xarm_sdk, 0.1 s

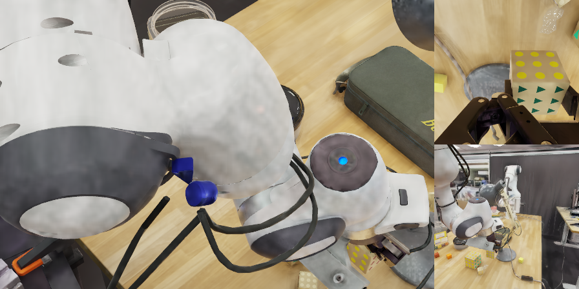R 587 -133 115, 36 8 -93, -18 98 1, 54. Camera 127 -459 1000, 32 53 -78, 86 -51 0
arm.set_servo_cartesian([587.0, -133.0, 114.5, 179.3, 21.7, -169.9])
arm.set_gripper_position(526)

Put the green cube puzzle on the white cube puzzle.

arm.set_servo_cartesian([558.0, -81.0, 138.0, 179.8, 21.9, -172.2])
arm.set_gripper_position(133)
